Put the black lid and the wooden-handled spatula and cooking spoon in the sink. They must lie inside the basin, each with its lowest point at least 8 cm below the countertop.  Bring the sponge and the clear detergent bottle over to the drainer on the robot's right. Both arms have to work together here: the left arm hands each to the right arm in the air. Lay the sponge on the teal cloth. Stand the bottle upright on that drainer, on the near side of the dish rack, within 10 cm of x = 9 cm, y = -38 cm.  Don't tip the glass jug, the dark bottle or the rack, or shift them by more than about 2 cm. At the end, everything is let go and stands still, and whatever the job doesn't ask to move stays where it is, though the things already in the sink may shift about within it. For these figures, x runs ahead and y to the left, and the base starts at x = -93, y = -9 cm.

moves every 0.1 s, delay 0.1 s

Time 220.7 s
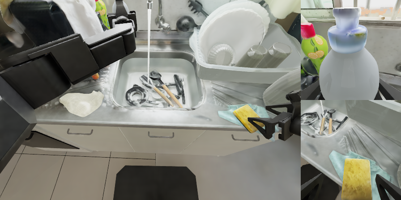C560 R590609300462565566587501550090e645530222 L469581398486519597599502514063e426553303

R467493517507494506500 L521505463499518499490
R472493515507496506500 L515506471499513499490e476510484
R475494514506496505500 L512510472498512499490e479510484
R471495515506494505500 L516513471497515498490
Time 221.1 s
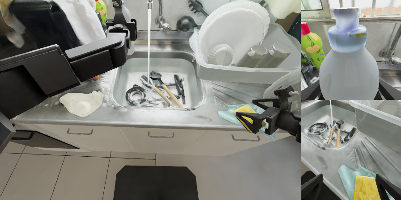C560 R581607304454558567583502556090e644539222 L473581390502519598600503497063e416554299

R474495515505496506500 L511507475498512499490
R475498513504496505500 L506507478498511500490
R474499515505495504500 L513509475498515500490
R477498516505497505500 L511509478498512499490
